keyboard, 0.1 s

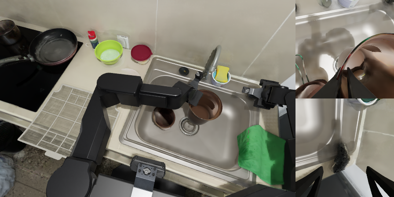R 520 717 403, 18 83 53, 20 -56 80, 76. L 220 741 393, 47 85 25, 75 -23 -62, 9. Base. Camera 860, 0 88 47, 100 0 0

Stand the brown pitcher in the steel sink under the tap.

R> d5 f5 s1 k1 q1 l1 L> d2 f12 w5 q1 x9
